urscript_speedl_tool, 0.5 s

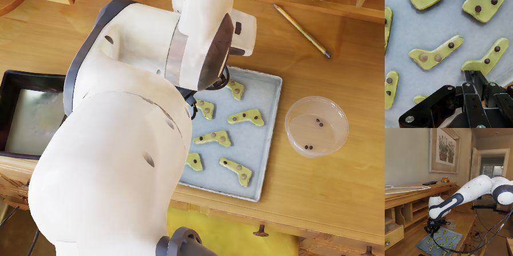R 13 815 428, 0 100 6, -60 -5 80, 6. Camera 843, 0 93 36, 100 0 0

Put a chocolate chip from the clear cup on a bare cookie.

speedl(in_tool([-0.001, 0.001, 0.000, 0.00, 0.00, 0.00]), a=5)
rq_move(254)
